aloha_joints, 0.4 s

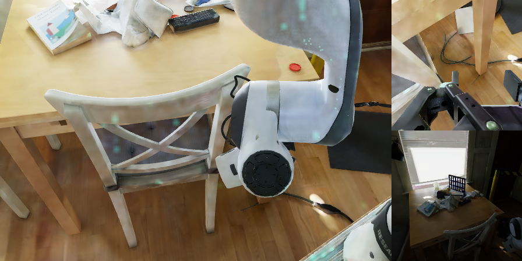R joints 44 26 -22 -157 -117 144 21, 340 -7 -12, 48 -50 -72, -81 -57 -15, 61. Camera 8 388 651, 53 -34 -77, -54 -84 0
[0.762, 0.458, -0.387, -2.746, -2.043, 2.512, 0.368, 0.69]

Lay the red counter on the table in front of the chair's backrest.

[0.516, 0.119, -0.656, -2.884, -1.641, 2.779, -0.036, 0.68]
